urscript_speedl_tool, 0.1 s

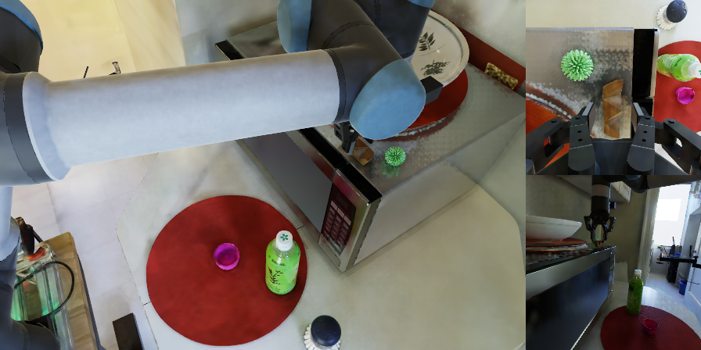R 172 512 477, -1 100 0, -84 -1 -54, 42. Camera 850, 0 79 61, 100 0 0

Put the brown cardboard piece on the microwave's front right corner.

speedl(in_tool([-0.003, 0.098, -0.171, 0.00, 0.00, 0.00]), a=5)
rq_move(118)
